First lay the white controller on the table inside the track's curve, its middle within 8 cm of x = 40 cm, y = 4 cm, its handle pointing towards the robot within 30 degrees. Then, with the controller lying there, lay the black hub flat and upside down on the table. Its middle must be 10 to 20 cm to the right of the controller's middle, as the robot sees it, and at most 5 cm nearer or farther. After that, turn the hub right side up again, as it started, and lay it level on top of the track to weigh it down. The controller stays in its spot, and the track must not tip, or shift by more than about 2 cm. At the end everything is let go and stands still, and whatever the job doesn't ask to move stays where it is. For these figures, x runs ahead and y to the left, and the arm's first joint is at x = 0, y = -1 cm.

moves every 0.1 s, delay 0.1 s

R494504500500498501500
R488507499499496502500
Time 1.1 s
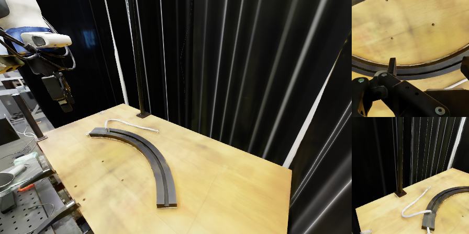C529 R409551350512599496448510585088e335453257

R476515499498492503500
R465522497497489505500
R464523497497489505500
R461524496497488505500
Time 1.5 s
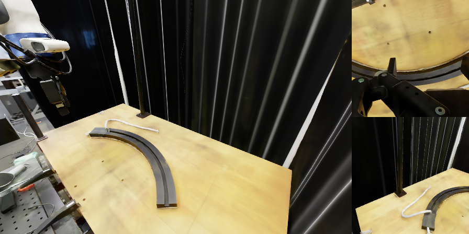C529 R402556350509599494441510580088e337452256

R460524496497487505500
R458525496497486506500
R457527496497485506500
R457527497497485506500
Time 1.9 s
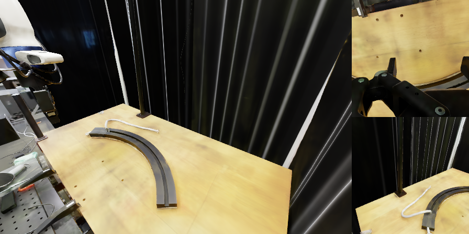C529 R390563348505599490431511572088e339452254

R458528497497485505500
R458528498497485505500
R458529499496485505500
R458529499496485505500
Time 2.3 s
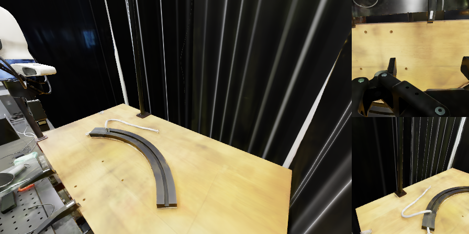C529 R377571347502599486421511561088e342451254

R458529499496485505500
R458529499496485505500
R458529499496486505500
R458529499496486505500
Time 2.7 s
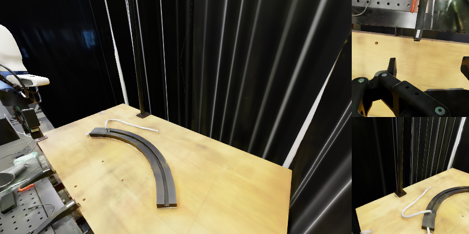C529 R365578346501598481413510548088e346449259

R458530499495486505500
R458530499495486505500
R457529500494486504500
R455528501494486505500
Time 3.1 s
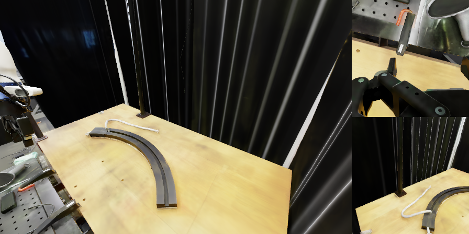C529 R353587344502597475407511535088e349447268

R455527503494486505500
R466520504496490504500
R469518504496492504500
R472516504496493503500
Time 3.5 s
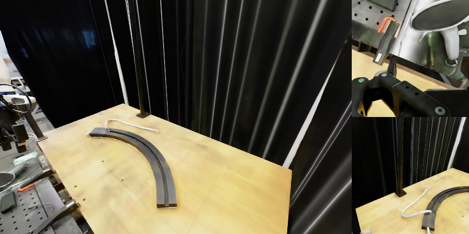C529 R343593343503595470403510523088e350446279

R474515504497493503500
R476514504497493502500
R481512503498494501500
R485510503498495501500
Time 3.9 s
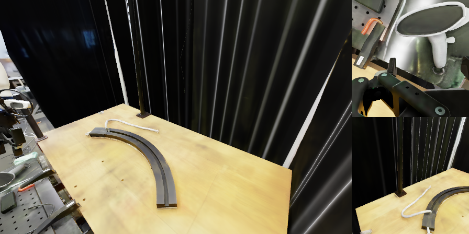C529 R336597343502594467402508516088e351446287

R487508504499497500500
R489507504499497500500
R489506504
R489506503500498499500
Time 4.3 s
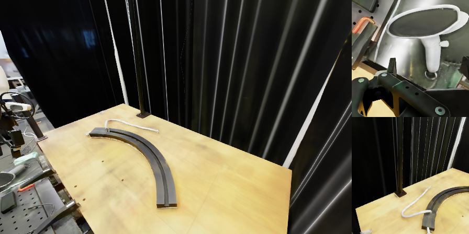C529 R333599343503594465401507512088e352446292

R490506503
R493504503
R496503503
R498501504
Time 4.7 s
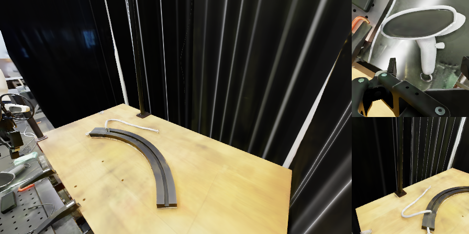C529 R331600343503593464401507511088e352447294

R498500504
R498500504
R499500503
R499500502
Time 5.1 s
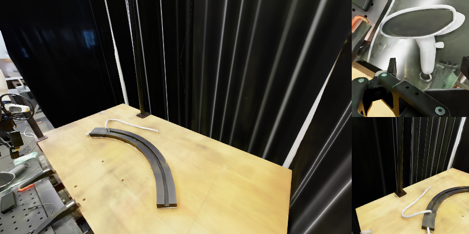C529 R331600343503594465401508511088e352447295

R499501501
hold
hold
hold
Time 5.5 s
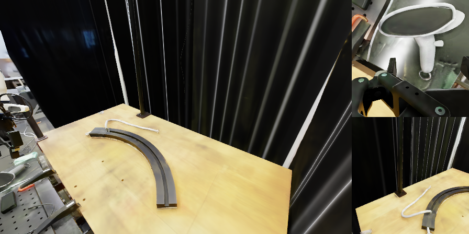C529 R331601343504594465401508511088e352447295

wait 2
R500503500502500501500
R500506499504500501500
R501514495509501502500
R502522490514502503500
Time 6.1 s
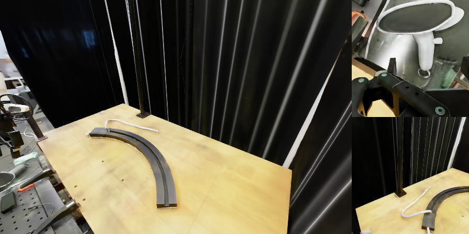C529 R330602345503595469401507512088e352447295

R503528485517503503500
R504530483517503503500
R505521486512502502500
R505520489507502501500
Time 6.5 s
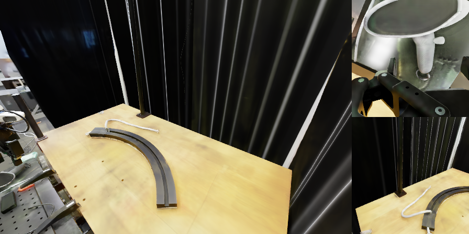C529 R330610342499599485401501514088e352448297

R504518493504502500500
R503518495503501500500
R504518494
R504517494
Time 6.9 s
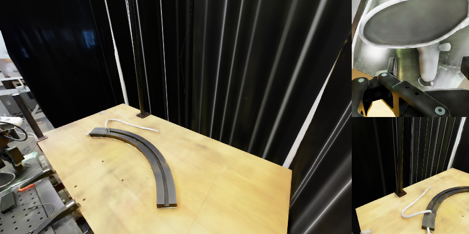C529 R330615342499599490401500515088e353449304

R503515495
R503513496
R503510497
R502509499
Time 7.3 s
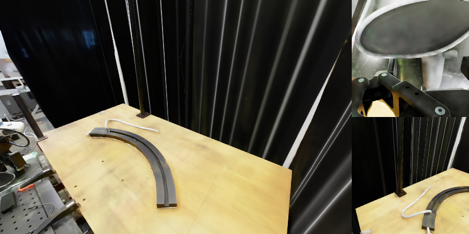C529 R330619340498599490401500515088e353451311

R503509500
R503507500
R503504500
R503502500
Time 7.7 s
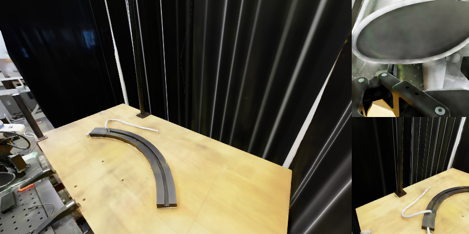C529 R330621340498599490401500515088e352453313

R504501501
R504500501
R504500500
R503500500
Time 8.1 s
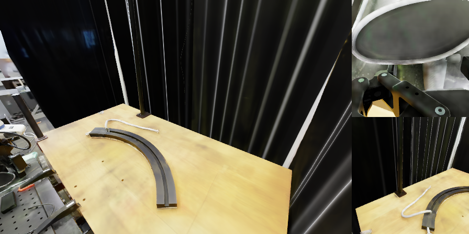C529 R330621340498599490401500515088e352453314

R502500500
hold
hold
hold
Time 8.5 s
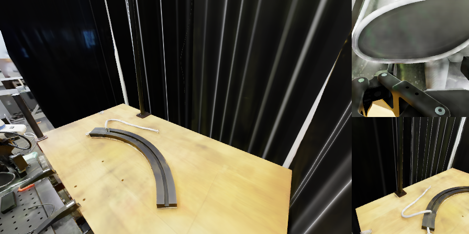C529 R331621340499599490401500516088e352453314

R501500499500500500460
R501500499500500500460
R501500499500500500460
R500500499500500500460
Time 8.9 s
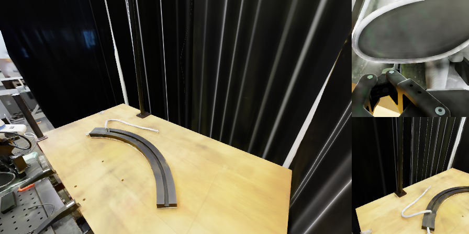C529 R331621340499599490401500516071e352453314

R500500499500500500460
R500500499500500500460
R500500499500500500460
hold
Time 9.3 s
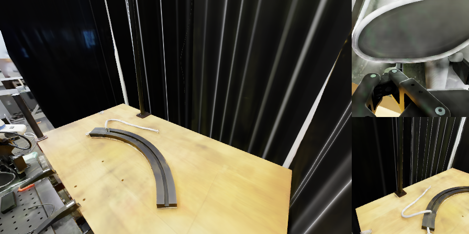C529 R331621340499599490401500516071e352453314

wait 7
R501494500499500500490
R501488500498500501490
R505472504496498501490
R512458508494496500490
R526448519494486499490e483477417
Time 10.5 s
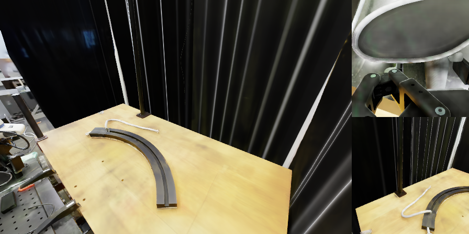C529 R329618340495599486401498517071e353451309

R536442527495477498490e475481415
R546450529497467498490
R551462526499460499490
R555479517499457500490
